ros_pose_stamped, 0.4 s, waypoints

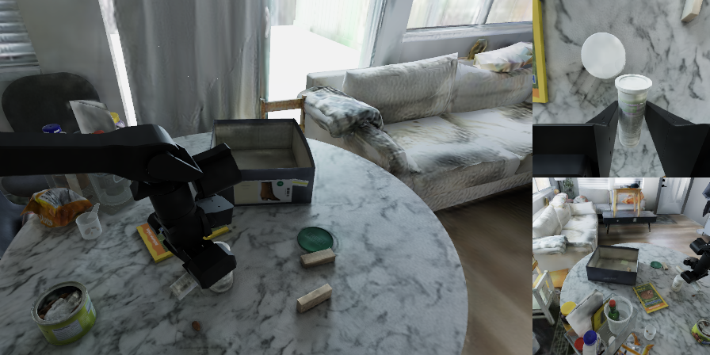R 395 -200 108, 12 -10 -99, -26 -96 6, 24. Camera 136 -510 565, 69 46 -56, 57 -82 2
pose: {position: {x: 0.3948, y: -0.2002, z: 0.1084}, orientation: {x: 0.989, y: -0.127, z: 0.067, w: 0.040}}
gripper: {position: 0.0239}

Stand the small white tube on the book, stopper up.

pose: {position: {x: 0.4488, y: -0.1226, z: 0.1768}, orientation: {x: 0.949, y: -0.086, z: 0.279, w: 0.118}}
gripper: {position: 0.0124}
